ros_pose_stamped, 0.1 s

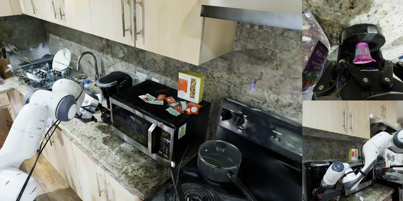R 821 113 70, 68 -24 -69, 34 94 1, 75. Camera -332 -715 925, 80 35 -48, 40 -92 0
pose: {position: {x: 0.8214, y: 0.1125, z: 0.0702}, orientation: {x: 0.160, y: 0.905, z: -0.063, w: 0.390}}
gripper: {position: 0.0747}

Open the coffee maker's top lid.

pose: {position: {x: 0.8234, y: 0.1161, z: 0.0720}, orientation: {x: 0.150, y: 0.902, z: -0.066, w: 0.400}}
gripper: {position: 0.0739}
